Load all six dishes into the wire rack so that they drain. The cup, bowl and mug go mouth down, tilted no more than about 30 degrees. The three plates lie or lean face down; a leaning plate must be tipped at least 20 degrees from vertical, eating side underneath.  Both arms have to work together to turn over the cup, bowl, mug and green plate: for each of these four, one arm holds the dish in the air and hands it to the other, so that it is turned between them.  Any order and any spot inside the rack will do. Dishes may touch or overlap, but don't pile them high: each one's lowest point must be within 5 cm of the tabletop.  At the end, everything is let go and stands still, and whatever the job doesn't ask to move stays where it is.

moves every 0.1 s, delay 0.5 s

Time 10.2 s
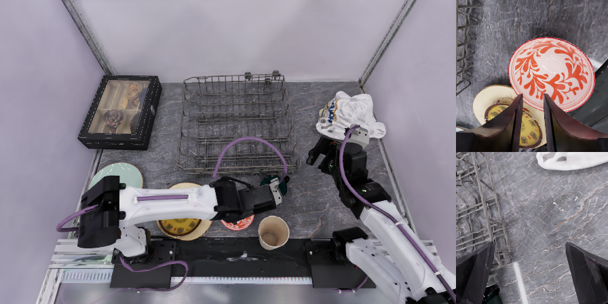C560 R573680347512550586594524474086 L499690307521590538532531410024

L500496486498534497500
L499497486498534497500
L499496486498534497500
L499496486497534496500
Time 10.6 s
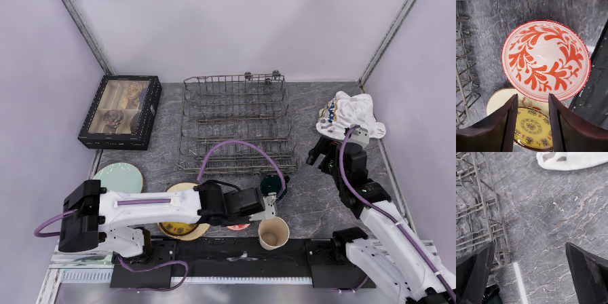C560 R573680347512550586594524474086 L496689304530591530505530405035

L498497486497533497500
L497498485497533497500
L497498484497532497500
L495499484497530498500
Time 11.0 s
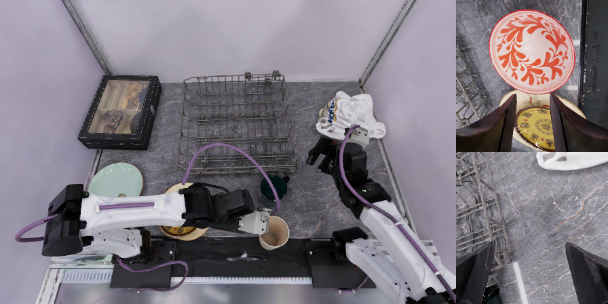C560 R573680347512550586594524474086 L493689300536591520477530407037

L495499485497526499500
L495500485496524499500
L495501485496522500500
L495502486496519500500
